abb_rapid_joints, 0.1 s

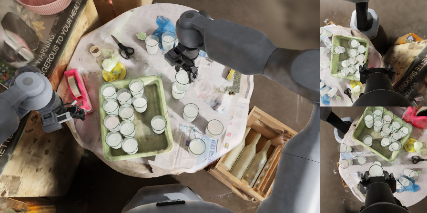R joints -133 -69 86 72 26 -4 -73, 565 -119 191, 0 0 -100, 80 60 0, 67. L joints 116 24 -76 -108 3 -37 69, 404 314 211, 0 0 -100, -25 97 0, 77. Camera 130 19 1038, 35 -3 -94, -10 -100 0
T_ROB_R: MoveAbsJ [-133.5,-69.5,86.1,71.7,26.2,-4.3,-73.2], vmax, fine, tool0;
T_ROB_R: g_MoveTo 66.7;
T_ROB_L: MoveAbsJ [115.6,24.2,-76.5,-108.0,2.6,-37.4,69.4], vmax, fine, tool0;
T_ROB_L: g_MoveTo 77.5;

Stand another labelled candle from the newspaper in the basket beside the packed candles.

T_ROB_R: MoveAbsJ [-135.6,-78.0,88.6,65.9,31.4,-17.2,-74.0], vmax, fine, tool0;
T_ROB_R: g_MoveTo 52.6;
T_ROB_L: g_MoveTo 76.6;
